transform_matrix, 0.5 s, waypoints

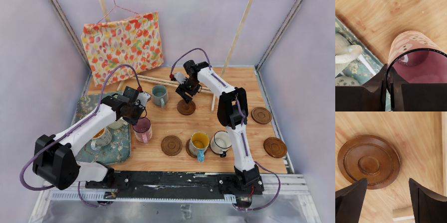R 451 -90 60, 14 26 -95, 87 -50 -1, 65. L 262 186 124, 38 -17 -91, -53 -84 -6, 5. Camera -117 12 856, 51 2 -86, 2 -100 -2
right matrix: 0.475 0.869 0.140 0.451 0.828 -0.495 0.264 -0.090 0.299 -0.010 -0.954 0.060; gripper: 0.065
left matrix: 0.755 -0.533 0.381 0.262 -0.508 -0.844 -0.173 0.186 0.414 -0.063 -0.908 0.124; gripper: 0.005

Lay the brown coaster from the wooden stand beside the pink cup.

right matrix: 0.480 0.866 0.143 0.451 0.826 -0.500 0.259 -0.089 0.295 -0.006 -0.955 0.058
left matrix: 0.605 -0.717 0.347 0.227 -0.658 -0.696 -0.289 0.061 0.448 -0.054 -0.892 0.152; gripper: 0.000
